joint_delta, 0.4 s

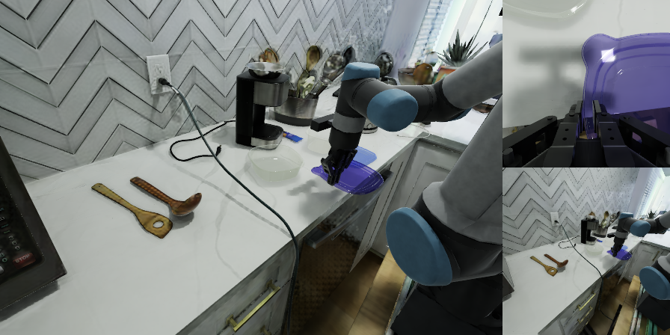R joints -213 -95 142 -136 -90 -26, 351 -68 59, 0 -1 -100, -13 -99 1, 12. Camera 86 547 477, 58 -61 -54, -70 -71 5

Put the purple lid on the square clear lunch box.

R500459476565500500488
